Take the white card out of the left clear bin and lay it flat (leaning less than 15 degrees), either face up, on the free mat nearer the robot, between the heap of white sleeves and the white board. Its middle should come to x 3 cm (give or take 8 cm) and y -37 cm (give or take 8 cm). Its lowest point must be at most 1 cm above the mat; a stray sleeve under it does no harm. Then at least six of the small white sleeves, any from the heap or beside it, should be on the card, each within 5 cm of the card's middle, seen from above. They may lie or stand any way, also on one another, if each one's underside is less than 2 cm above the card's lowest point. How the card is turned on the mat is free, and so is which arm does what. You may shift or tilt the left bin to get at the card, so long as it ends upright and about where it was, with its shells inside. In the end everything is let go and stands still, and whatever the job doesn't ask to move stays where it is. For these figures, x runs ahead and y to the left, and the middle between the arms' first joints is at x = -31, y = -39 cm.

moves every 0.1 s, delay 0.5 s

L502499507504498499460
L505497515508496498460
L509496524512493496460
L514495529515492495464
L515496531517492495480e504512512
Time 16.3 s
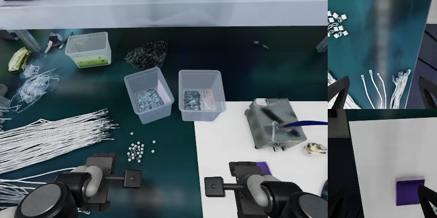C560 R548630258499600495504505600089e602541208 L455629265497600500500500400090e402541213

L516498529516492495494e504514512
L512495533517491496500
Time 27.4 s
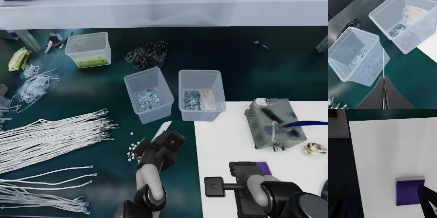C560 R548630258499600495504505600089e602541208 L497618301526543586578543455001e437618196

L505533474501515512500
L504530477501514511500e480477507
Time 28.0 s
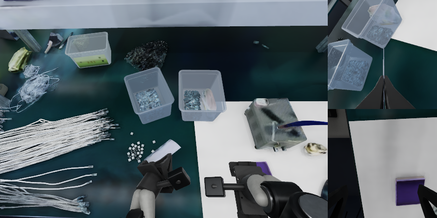C560 R548630258499600495504505600089e602541208 L501632286544542579550562439001e416604194

L500516497499500501514
L501514498497500501509
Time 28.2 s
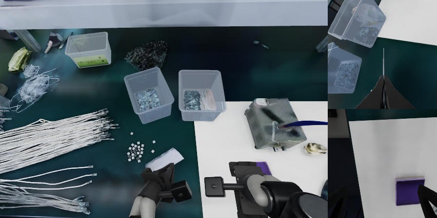C560 R548630258499600495504505600089e602541208 L503638280549546574540564434001e413601195

L504514497492498503525
L505519493487497505518
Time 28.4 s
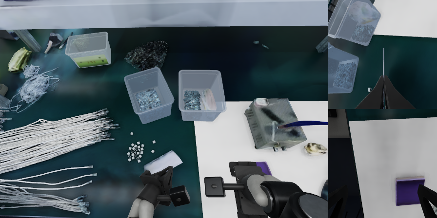C560 R548630258499600495504505600089e602541208 L502641279549546574536566434001e411599195

L508520493485496505523
L506520497484495506514
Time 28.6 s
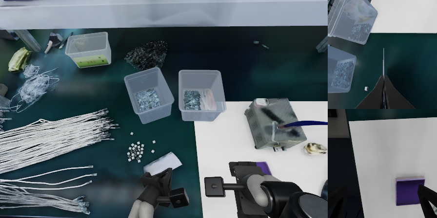C560 R548630258499600495504505600089e602541208 L501645278549546574535567434002e412600195

L507520495483495506507e517508521
L507517495483495506500e518507524
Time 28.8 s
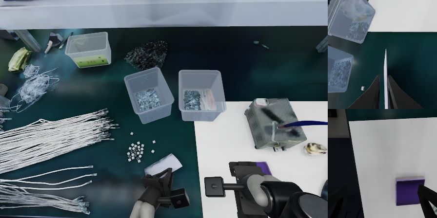C560 R548630258499600495504505600089e602541208 L502647277548549573535565433014e413601195

L509508493484495507500
L511502491484495506500
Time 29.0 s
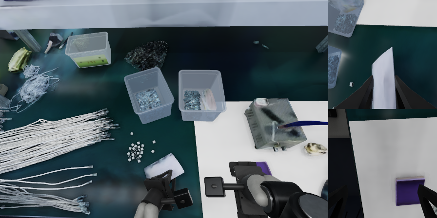C560 R548630258499600495504505600089e602541208 L503651275544558569535560428030e415603195

L509487493488498503500
L501475502493499502500
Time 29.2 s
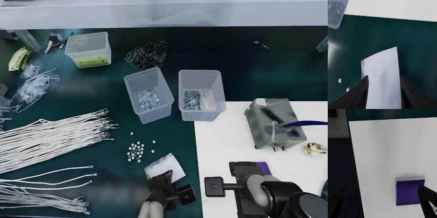C560 R548630258499600495504505600089e602541208 L504656274538568563535553423040e418605198

L487473510493499503514
L477479512490498504514
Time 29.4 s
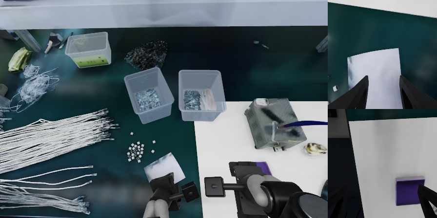C560 R548630258499600495504505600089e602541208 L504659272531577556535546418040e422606202

L480486512492498503507
L475494516494498503500
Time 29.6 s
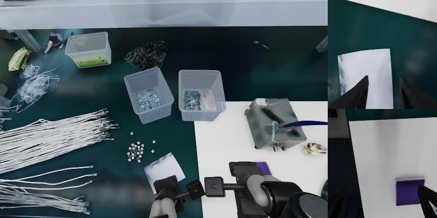C560 R548630258499600495504505600089e602541208 L506658270526584549536538415040e426607206

L471503514491499503500
L465506516491498505500e484473516
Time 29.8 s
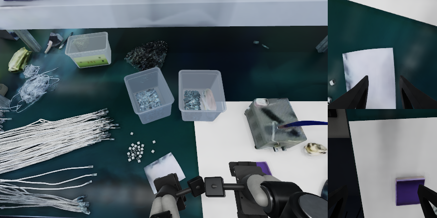C560 R548630258499600495504505600089e602541208 L505654270523587544536535413043e426606210

L464504519491498505500e485471518
L465503519491498505500
